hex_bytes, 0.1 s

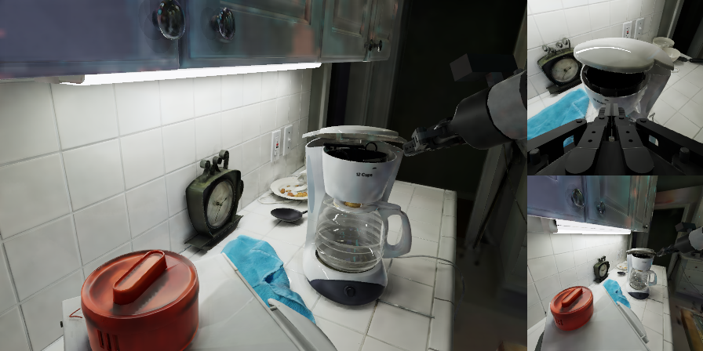R 256 145 554, -33 53 78, 92 0 40, 1. Camera 498, 1 35 94, 100 -3 0

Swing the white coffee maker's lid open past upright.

81D81B80D80684E744872
